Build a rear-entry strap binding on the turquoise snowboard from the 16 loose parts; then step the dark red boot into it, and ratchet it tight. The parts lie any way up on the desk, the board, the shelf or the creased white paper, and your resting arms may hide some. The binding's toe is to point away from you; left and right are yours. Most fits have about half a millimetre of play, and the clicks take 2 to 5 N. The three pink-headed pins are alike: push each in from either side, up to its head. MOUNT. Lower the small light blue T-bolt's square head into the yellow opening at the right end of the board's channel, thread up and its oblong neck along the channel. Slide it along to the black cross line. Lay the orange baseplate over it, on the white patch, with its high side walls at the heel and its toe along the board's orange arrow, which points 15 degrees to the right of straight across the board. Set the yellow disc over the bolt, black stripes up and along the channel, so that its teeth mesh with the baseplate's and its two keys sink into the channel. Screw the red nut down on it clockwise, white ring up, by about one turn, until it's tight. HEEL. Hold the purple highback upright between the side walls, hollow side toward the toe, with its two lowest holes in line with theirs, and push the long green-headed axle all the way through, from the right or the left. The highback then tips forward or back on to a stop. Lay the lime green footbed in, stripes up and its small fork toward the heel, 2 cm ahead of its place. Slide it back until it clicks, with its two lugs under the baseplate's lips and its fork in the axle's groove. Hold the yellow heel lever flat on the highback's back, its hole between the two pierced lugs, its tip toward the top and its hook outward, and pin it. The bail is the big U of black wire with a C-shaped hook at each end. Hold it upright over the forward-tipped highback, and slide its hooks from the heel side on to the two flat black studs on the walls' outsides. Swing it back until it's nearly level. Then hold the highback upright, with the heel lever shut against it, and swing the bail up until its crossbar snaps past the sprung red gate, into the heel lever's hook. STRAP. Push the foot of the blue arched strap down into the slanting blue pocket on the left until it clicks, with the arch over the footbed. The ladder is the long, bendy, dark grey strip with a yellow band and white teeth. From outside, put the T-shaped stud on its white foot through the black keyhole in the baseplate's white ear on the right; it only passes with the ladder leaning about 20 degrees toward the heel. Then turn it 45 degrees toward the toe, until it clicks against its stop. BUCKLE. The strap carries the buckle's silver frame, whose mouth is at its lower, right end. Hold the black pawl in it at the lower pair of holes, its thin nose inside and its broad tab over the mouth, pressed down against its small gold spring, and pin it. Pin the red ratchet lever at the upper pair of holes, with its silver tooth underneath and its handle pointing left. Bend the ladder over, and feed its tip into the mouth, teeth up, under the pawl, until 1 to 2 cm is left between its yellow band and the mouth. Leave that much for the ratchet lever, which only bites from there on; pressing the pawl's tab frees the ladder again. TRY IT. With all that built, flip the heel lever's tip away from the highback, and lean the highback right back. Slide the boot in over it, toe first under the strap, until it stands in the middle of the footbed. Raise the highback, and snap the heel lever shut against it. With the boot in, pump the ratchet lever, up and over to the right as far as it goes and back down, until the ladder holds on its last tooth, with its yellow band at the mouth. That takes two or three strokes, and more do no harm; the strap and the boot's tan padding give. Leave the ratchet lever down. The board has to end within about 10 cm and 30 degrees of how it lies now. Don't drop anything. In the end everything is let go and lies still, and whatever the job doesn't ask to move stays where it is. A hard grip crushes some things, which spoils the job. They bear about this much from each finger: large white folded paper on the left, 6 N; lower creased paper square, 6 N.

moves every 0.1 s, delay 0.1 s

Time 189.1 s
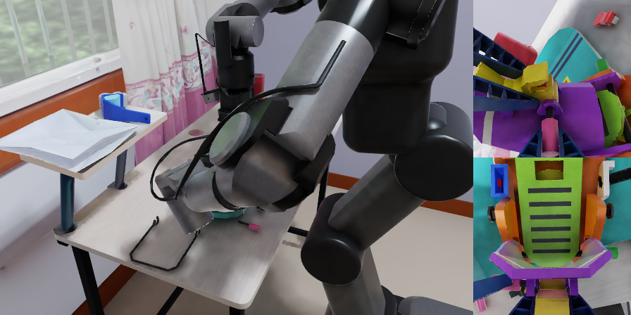C529 R502617472506600494563501578021e530526528 L496620466536521591545582464011e505563362

L504499504
L504499505
L505499505
L506499506
